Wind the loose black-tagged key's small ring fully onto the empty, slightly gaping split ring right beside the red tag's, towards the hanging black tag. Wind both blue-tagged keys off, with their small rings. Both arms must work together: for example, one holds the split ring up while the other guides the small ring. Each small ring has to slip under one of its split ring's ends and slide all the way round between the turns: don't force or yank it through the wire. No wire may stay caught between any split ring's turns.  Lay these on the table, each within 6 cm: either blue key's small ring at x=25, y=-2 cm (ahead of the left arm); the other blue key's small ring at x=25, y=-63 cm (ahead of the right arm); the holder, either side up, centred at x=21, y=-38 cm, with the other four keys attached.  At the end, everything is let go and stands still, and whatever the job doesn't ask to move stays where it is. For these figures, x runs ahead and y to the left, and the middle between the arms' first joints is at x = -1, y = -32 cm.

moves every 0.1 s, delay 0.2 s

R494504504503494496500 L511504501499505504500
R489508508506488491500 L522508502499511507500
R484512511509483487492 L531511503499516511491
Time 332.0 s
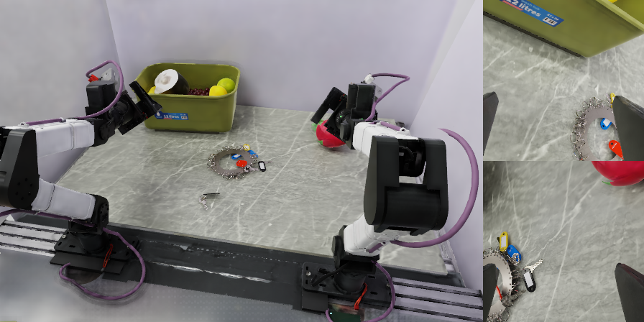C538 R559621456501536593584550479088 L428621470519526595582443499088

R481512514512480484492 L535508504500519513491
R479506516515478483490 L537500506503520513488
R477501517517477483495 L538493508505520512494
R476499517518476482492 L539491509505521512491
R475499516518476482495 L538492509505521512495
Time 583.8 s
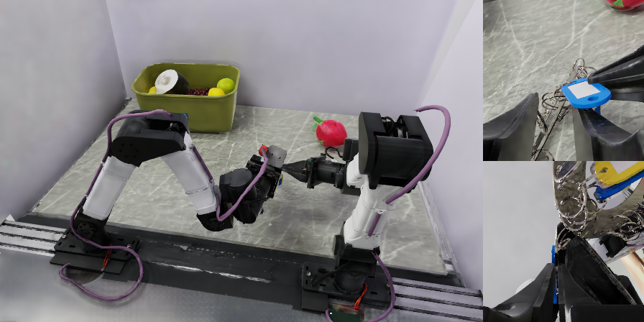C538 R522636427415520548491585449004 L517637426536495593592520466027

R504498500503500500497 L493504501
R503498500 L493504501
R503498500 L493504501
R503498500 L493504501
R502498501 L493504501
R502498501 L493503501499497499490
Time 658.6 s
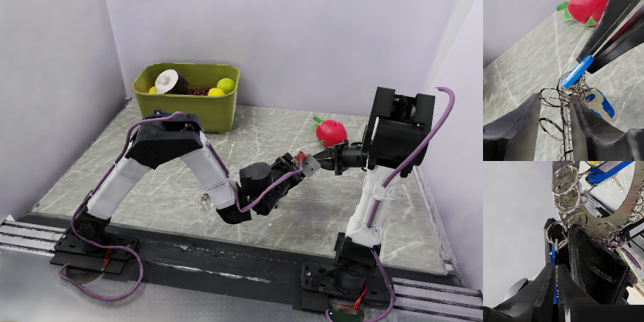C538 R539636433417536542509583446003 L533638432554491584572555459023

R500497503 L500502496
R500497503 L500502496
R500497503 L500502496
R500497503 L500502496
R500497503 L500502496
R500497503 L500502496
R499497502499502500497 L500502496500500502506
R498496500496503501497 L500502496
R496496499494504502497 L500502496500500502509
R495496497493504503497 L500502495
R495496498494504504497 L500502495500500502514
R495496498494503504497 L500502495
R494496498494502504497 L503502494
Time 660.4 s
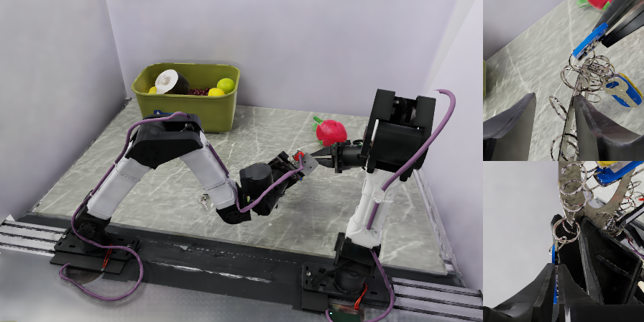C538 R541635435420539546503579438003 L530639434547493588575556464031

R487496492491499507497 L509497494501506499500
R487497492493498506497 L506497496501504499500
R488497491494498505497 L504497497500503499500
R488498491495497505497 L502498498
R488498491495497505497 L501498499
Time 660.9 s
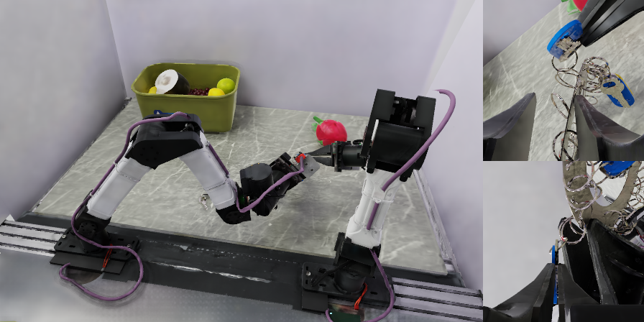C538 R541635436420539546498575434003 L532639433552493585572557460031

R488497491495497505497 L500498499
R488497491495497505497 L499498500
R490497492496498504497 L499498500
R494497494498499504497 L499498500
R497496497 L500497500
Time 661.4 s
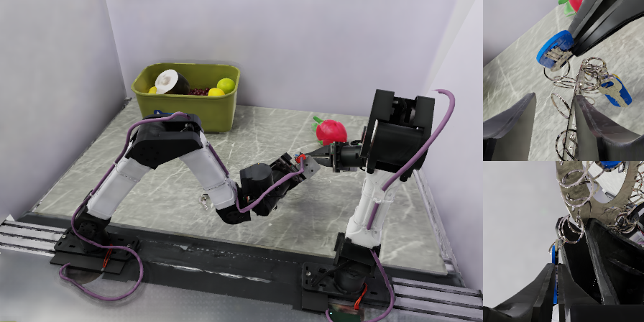C538 R539635435419539544498573431003 L533639433553493584572557460031

R499497499 L500497500
R499497500 L500497500
R500498500 L500497500
L500497500
L500497500
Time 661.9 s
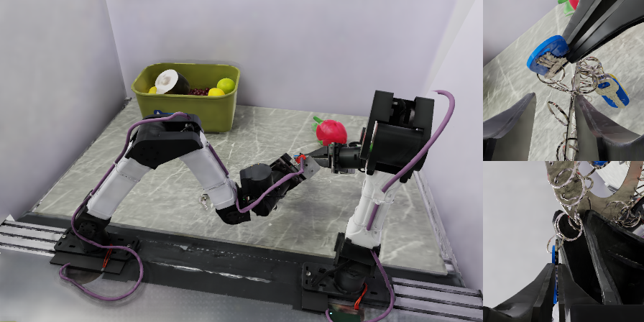C538 R538634433418538543496571430003 L532639433553493584571557459031

L500497500
L500497500
L500497500
L500497501
L499497501
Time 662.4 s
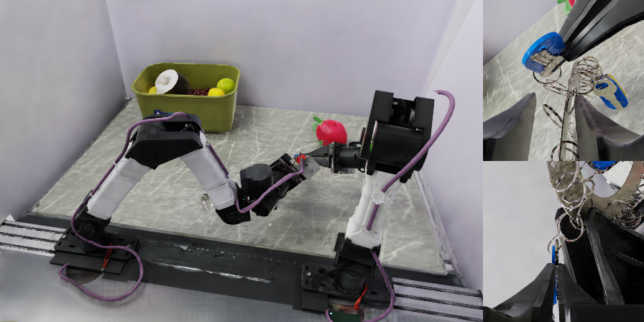C538 R537634433417537543496571430003 L533640433553493584572557459031

L499498501
hold
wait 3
R501501502500494499497 L500499500501502499500
R501501503500489499497 L501499500501504498500
R501500505500484499497 L502499500501505497500
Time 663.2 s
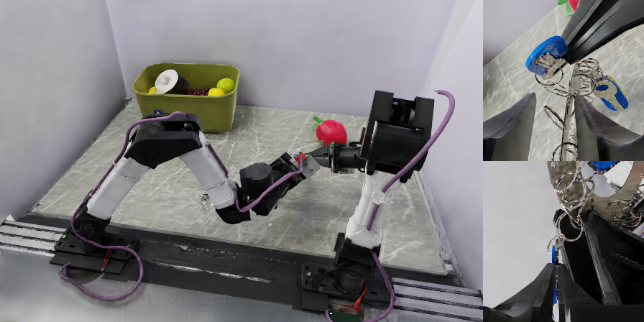C538 R537634433417537542496572430003 L533639433553493584572556459031

R500500502500482499497 L503498499501507497500
R497499496499480500497 L504497498501509496500
R496499492498480500497 L504497499501510496500
R495499490497485501497 L504496500501510495500
R495499488497490500497 L505495502501509495500
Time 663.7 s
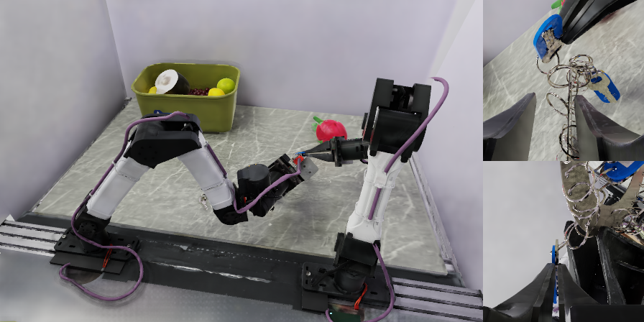C538 R539634438412537529509574433003 L533639431558493581570556456031

R495499487496494500497 L503496503501507495500
R497499491496495499497 L503496503501505496500
R497499494496496499497 L501497503501503497500
R498500495496497499497 L501497503500502497500
R498501496496498499497 L500497503500502498500
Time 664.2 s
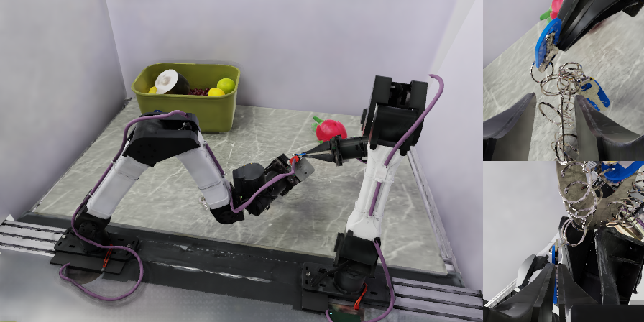C538 R538634436409535522514575435004 L534639431563491577568554451031

R499502496496499499497 L500498503
R500502498497499499497 L500499502
hold
hold
hold
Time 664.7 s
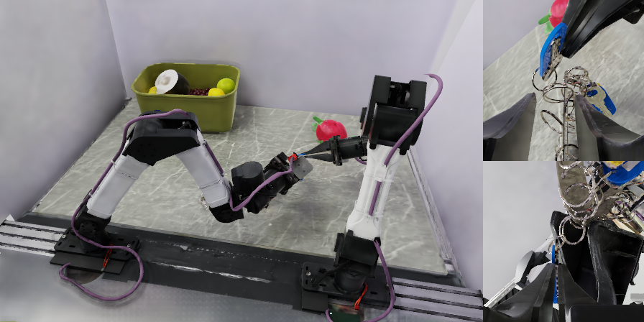C538 R538634435409536518516573433004 L534638432564490576568553449031

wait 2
L501502500
L502502499
L502502499
L503502500
L503502500
L504502501
L504502501
L504502501
L504502501
L504502501
L504502501
L503503501
L502505500
L501507500
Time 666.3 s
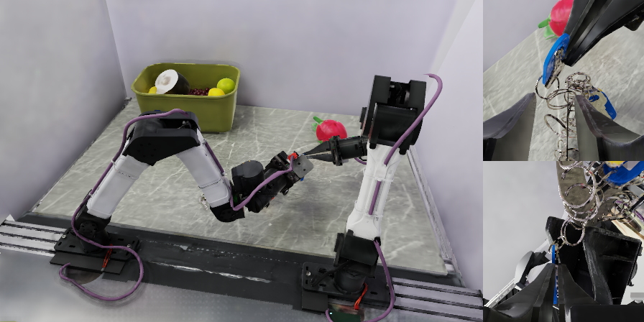C538 R538634435409537518516572433004 L535637432565488575569552449031

L500507500
L500508500
L500508500
L500507500
L500504500
hold
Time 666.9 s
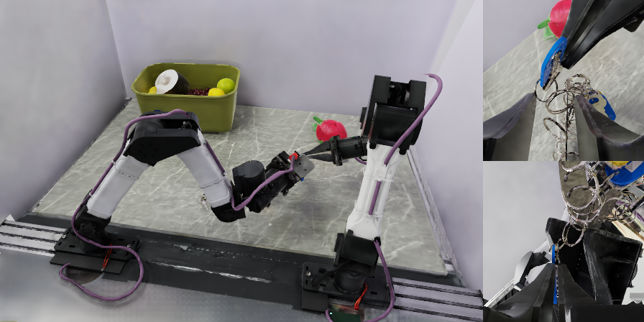C538 R538634435409537518516572433004 L535638432565489575568552449031

hold
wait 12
R500500499500503500497 L499499501500497499500
R500500498500506500497 L500498501500494499500
R500500497500509500497 L500499500500491499500
R501497498501511500497 L499502499501490501500
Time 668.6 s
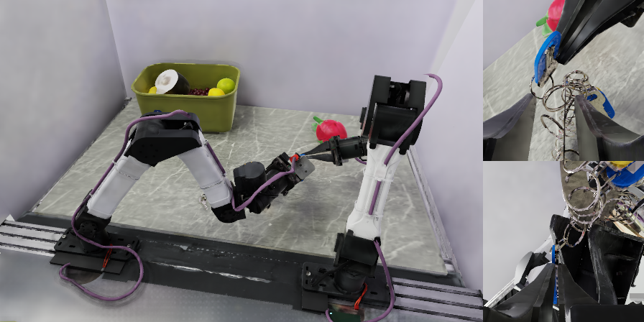C538 R538635435409537518516572433004 L535638432564489576568553450031

R502496502501509500497 L497505500501491502500
R502496503500506501497 L496505499501494503500
R503497505501504502497 L496504499501497503500
R503498503501503502497 L497503498501498503500
R503498502501503502497 L498503498
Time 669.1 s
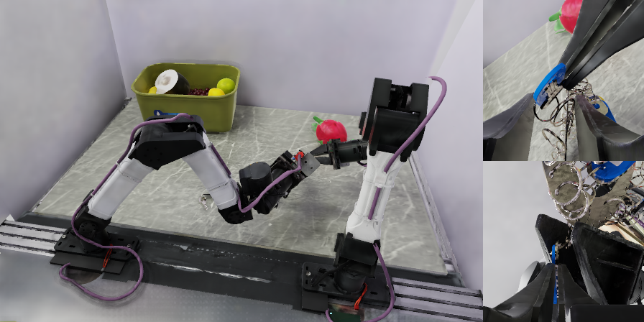C538 R537635433411539524513572431004 L536637433557488581574551456031

R503498501 L498503498
R503498501 L499502498
R501498500 L499502498
L500502498
L500502499
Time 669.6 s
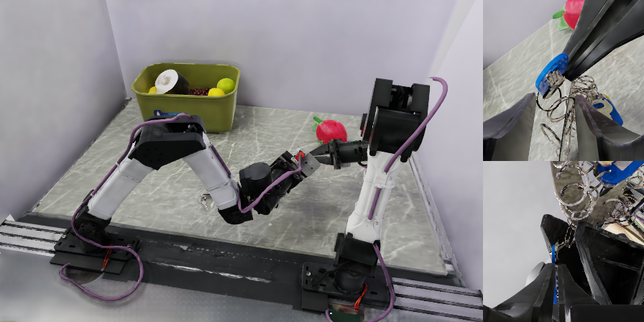C538 R537635434411537527509572431004 L535638433556489582574552457031

L500502499
L500502500
L500502500
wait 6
R500500500 L499501500
L498502499
L498502499
R500499501 L498503498
R501499500 L498503498
L498503498
L498502498
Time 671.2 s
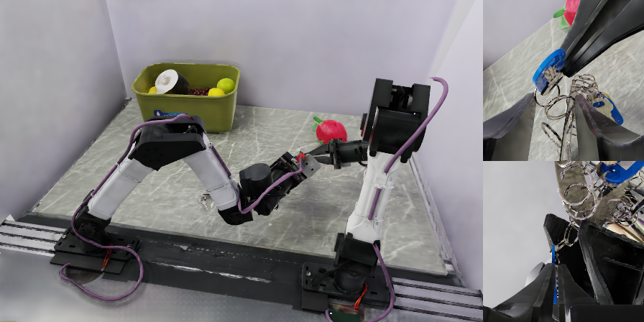C538 R537634434411537527509572432004 L535638433556489582573553458031

R502500501 L499502498
R502500501 L499501498500500499494
R502500501 L500500498500500499494
R502501501 L500500499500500499494
R502501501
